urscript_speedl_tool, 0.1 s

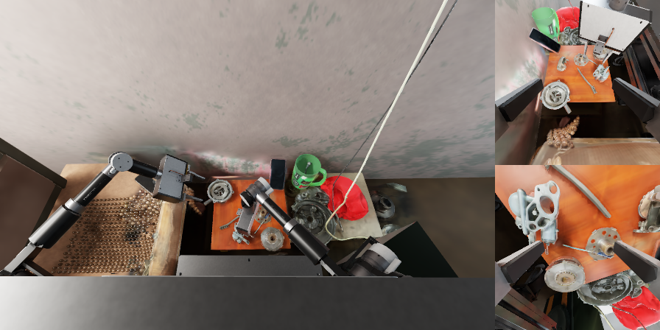R 8 917 279, 5 100 7, 35 -8 93, 81. L -188 745 350, 71 70 1, 1 0 -100, 82. Base. Camera 1011, -1 85 52, 100 1 0

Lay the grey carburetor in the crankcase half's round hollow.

speedl(in_tool([0.054, -0.151, -0.023, 0.22, 0.05, 0.47]), a=5) # right
rq_move(0) # right
speedl(in_tool([0.000, 0.000, 0.000, 0.00, 0.00, 0.00]), a=5) # left
rq_move(0) # left
set_base([0.000, 0.000, 0.00])
